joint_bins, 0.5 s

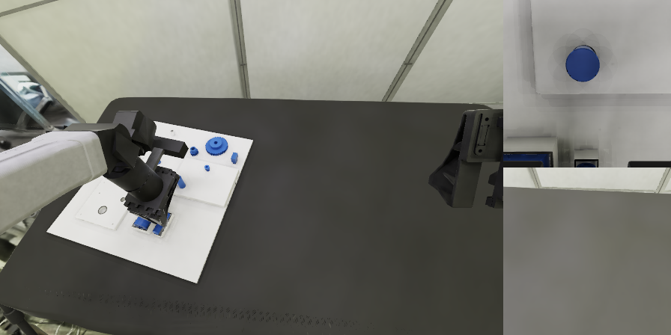R joints 1 71 72 -41 0 0, 338 -246 238, 76 1 -65, 2 -100 0, 73. L joints -1 114 82 -51 2 14, 356 247 34, 12 -4 -99, -26 -97 1, 12. Camera 161 7 526, 57 8 -82, 4 -100 -6

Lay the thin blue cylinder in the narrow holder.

128 128 128 128 128 128 253 127 129 128 133 128 129 0
